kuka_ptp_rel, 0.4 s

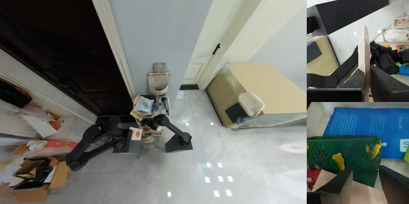R joints 60 150 58 44 23 40, 287 64 48, 65 33 -68, 27 -94 -20, 27. L joints -52 35 61 -82 18 137, 36 158 453, 8 -60 -79, 29 78 -56, 2. Camera -107 -1 1094, 53 -2 -85, -4 -100 0

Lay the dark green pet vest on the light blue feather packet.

R: PTP_REL {A1 -0.44, A2 2.12, A3 0.92, A4 1.80, A5 1.09, A6 -1.88}
R: GRIP(32.7)
L: GRIP(0.0)
